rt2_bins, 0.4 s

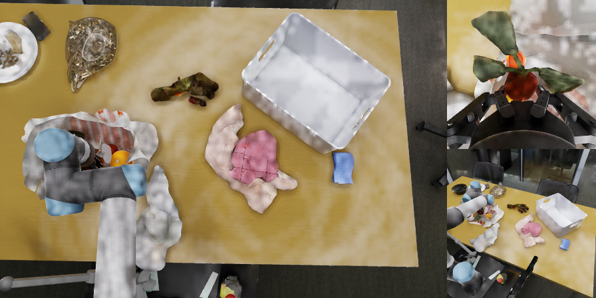R 491 315 94, 2 10 -99, 66 75 9, 65. Camera 420 -98 1050, 17 2 -99, 16 -99 1

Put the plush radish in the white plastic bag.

0 128 128 120 128 128 128 181
